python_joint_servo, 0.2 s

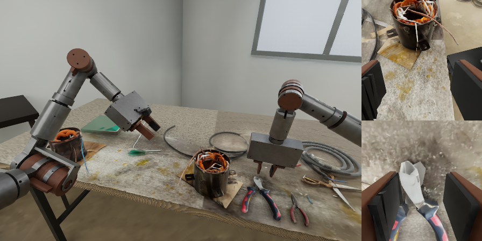R joints -5 51 29 -90 77 112 80, 610 -314 70, 15 -6 -99, -37 -93 0, 34. L joints -161 -91 106 -71 -70 109 41, 651 86 211, -18 -71 -68, -97 25 0, 50. Torso joints 465. Base. Camera 139 1 503, 90 -2 -44, -2 -100 1
right.servo_j([-0.091, 0.896, 0.500, -1.577, 1.343, 1.962, 1.400])
right.gripper.move(0.034)
left.servo_j([-2.813, -1.582, 1.846, -1.231, -1.225, 1.894, 0.719])
left.gripper.move(0.050)
torso.move(0.465)
base.move(0.000, 0.000, 0.000)

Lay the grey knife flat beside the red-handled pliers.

right.servo_j([-0.075, 0.984, 0.511, -1.282, 1.272, 1.955, 1.360])
right.gripper.move(0.033)
left.gripper.move(0.051)
